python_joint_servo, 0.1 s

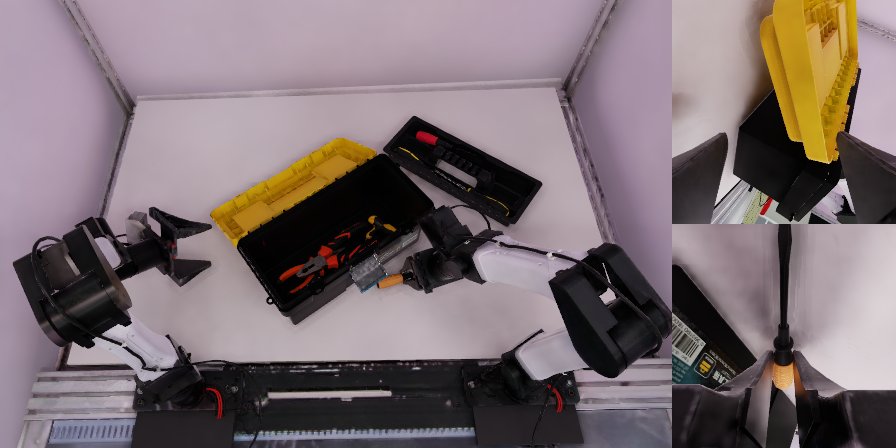R joints 32 80 32 -19 -2 104, 222 -122 21, 31 23 -92, -89 -27 -36, 18. L joints 33 93 35 -16 62 -31, 277 297 74, 60 -67 -43, 44 -17 88, 88. Camera -199 -9 956, 51 3 -86, -1 -100 -4
right.servo_j([0.557, 1.403, 0.557, -0.334, -0.037, 1.816])
right.gripper.move(0.018)
left.servo_j([0.582, 1.624, 0.619, -0.279, 1.086, -0.536])
left.gripper.move(0.088)

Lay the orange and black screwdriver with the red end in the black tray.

right.servo_j([0.370, 1.288, 0.603, -0.534, -0.132, 1.543])
right.gripper.move(0.000)
